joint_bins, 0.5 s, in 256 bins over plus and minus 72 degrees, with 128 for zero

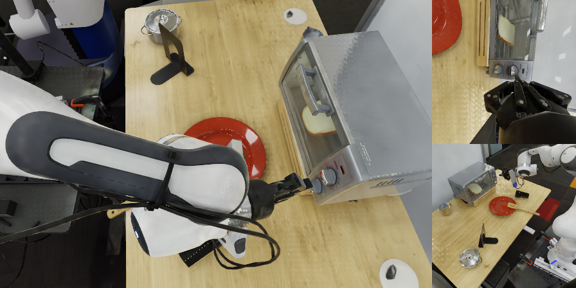R joints -62 46 47 -96 82 157 -40, 770 -247 202, 87 32 -37, 36 10 93, 0. Camera 580 -418 747, 1 44 -90, 100 -2 0

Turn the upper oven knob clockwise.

136 134 125 136 125 130 130 97
